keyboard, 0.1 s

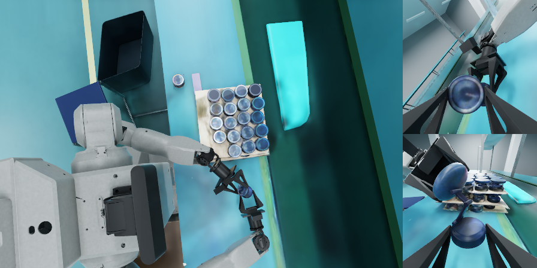R 209 1121 -155, -25 9 96, 97 1 25, 57. L 171 1052 -122, 74 15 -66, -55 69 -46, 61. Camera 1216, 0 99 11, 100 0 0

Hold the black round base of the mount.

R> f2 s1 x41 L> d1 r1 i1 e1 j4 x41
